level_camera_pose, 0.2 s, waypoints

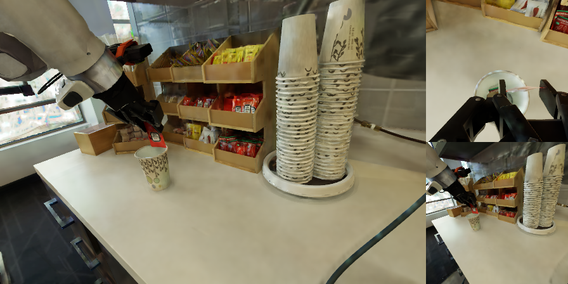R -175 159 506, 21 81 55, 93 0 -36, 45. Camera 342, -4 39 92, 99 11 0
R456540377521581555593500464045

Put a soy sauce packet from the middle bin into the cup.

R454537378520583553594499466030
